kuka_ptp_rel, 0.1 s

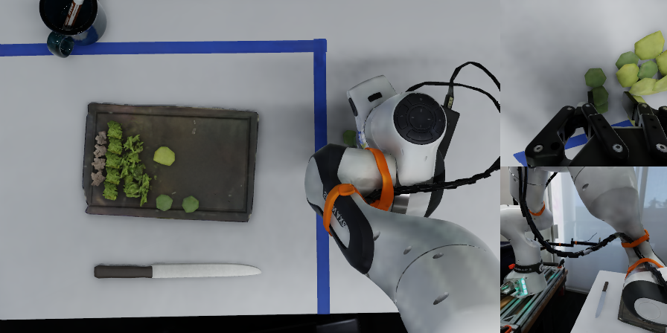R joints -40 42 12 -114 -18 155 -75, 531 -261 27, 0 1 -100, -87 50 0, 46. Camera 450 -32 1117, 7 -1 -100, -15 -99 0

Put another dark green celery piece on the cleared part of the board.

PTP_REL {A1 0.03, A2 0.12, A3 -0.05, A4 0.09, A5 0.02, A6 0.03, A7 -0.05}
GRIP(46.0)
